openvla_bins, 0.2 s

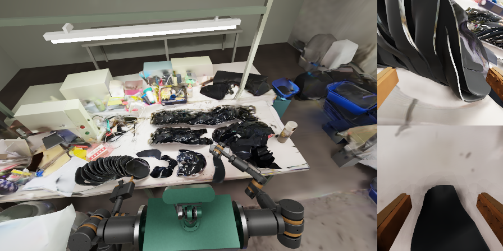R 233 224 1356, 6 35 93, 98 18 -13, 53. L -427 377 1167, -4 -49 87, 92 -35 -15, 72. Camera 1213, -2 -65 -76

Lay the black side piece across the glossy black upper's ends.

128 126 122 128 128 128 186 128 128 128 128 128 128 254
